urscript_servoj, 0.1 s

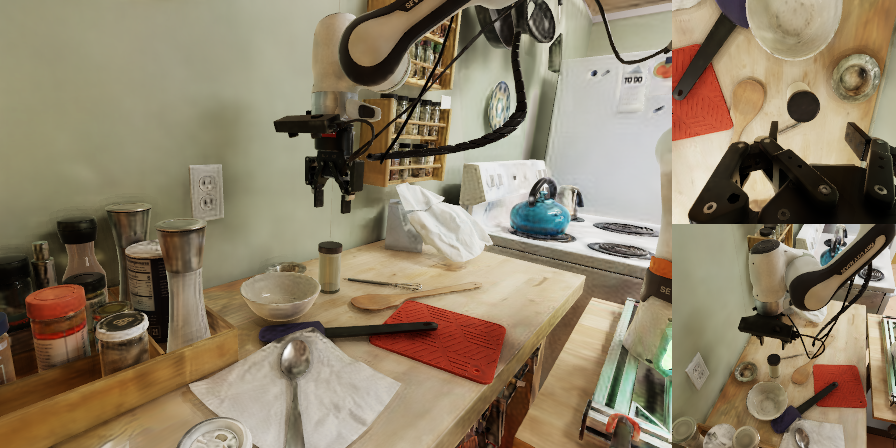R joints 23 12 3 -113 -1 126 117, 541 252 180, -1 0 -100, 100 -4 -1, 74. Camera 54 763 317, 66 -71 -23, -73 -69 4
servoj([0.3927, 0.2060, 0.0444, -1.9736, -0.0132, 2.1953, 2.0349])
rq_move(40)

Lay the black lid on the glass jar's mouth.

halt
